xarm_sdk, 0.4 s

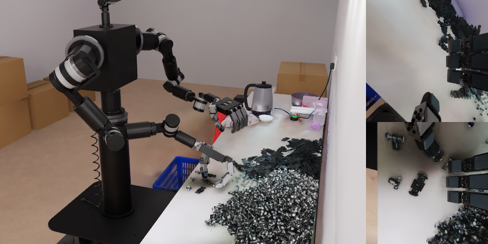R 498 -98 23, -32 -35 -88, -85 51 11, 56, tips -109 -60 134, -116 -120 127, -94 -143 135, -70 -162 128. L 486 291 126, 9 11 -99, 100 -2 9, 46, tips -109 63 133, -110 115 134, -86 134 134, -64 154 126. Camera 932 -1682 907, -32 88 -34, 94 34 0
right.set_servo_cartesian([497.6, -97.9, 23.5, 173.0, -27.4, -117.5])
right.set_gripper_position(418)
right.move_thumb(-109.2, -60.2, 134.5)
right.move_index(-116.4, -119.8, 127.1)
right.move_middle(-94.1, -143.1, 135.1)
right.move_ring(-70.4, -162.2, 128.3)
left.set_servo_cartesian([486.3, 291.4, 125.5, 174.8, -6.4, 89.2])
left.set_gripper_position(341)
left.move_thumb(-109.4, 62.9, 133.2)
left.move_index(-110.3, 115.2, 133.7)
left.move_middle(-86.0, 134.1, 133.7)
left.move_ring(-63.7, 154.2, 126.1)

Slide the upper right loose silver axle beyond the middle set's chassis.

right.set_servo_cartesian([506.7, -85.2, 23.0, 173.0, -27.1, -117.2])
right.set_gripper_position(414)
right.move_thumb(-109.2, -60.7, 134.2)
right.move_index(-116.8, -120.9, 130.4)
right.move_middle(-94.7, -144.0, 135.1)
right.move_ring(-70.0, -161.7, 128.2)
left.set_servo_cartesian([486.5, 291.7, 125.5, 174.8, -6.4, 89.2])
left.set_gripper_position(339)
left.move_thumb(-109.3, 62.8, 133.2)
left.move_index(-110.7, 115.6, 133.8)
left.move_middle(-86.2, 134.5, 133.8)
left.move_ring(-63.5, 153.8, 126.0)
